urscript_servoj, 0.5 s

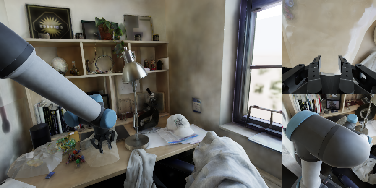R joints -193 -74 117 -139 -91 -63, 543 7 95, 8 -5 -100, 77 -63 10, 36. Camera -58 -381 518, 95 26 -19, 26 -96 -6
servoj([-3.3651, -1.2846, 2.0386, -2.4190, -1.5960, -1.1067])
rq_move(146)

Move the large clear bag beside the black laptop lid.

servoj([-3.4506, -1.1948, 1.9314, -2.4407, -1.6093, -1.3738])
rq_move(254)
